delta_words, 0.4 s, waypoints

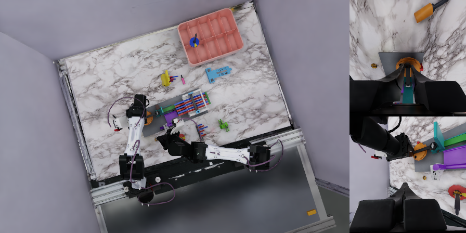R -76 1287 -32, -69 52 50, 69 69 22, 0. L -188 1404 56, -31 94 -14, -37 1 93, 17. Camera 1462, 0 100 5, 100 0 0

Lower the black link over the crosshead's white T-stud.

R right 0 tipaway 0 L right 9 near 6 tipaway 1 cw 4 tipleft 1 close 2
